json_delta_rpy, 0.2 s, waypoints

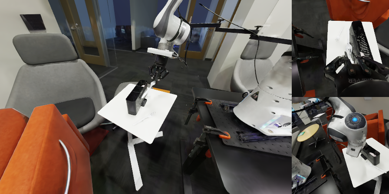R 464 -170 158, 17 43 -89, 95 -32 2, 21. Camera 426 391 468, 13 -78 -61, -98 -18 3

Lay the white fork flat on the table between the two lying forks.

{"arm": {"position": {"x": -19.7, "y": -3.7, "z": -60.0}, "rotation": {"roll": 4.6, "pitch": -1.3, "yaw": -4.5}, "grip": 0.00}}
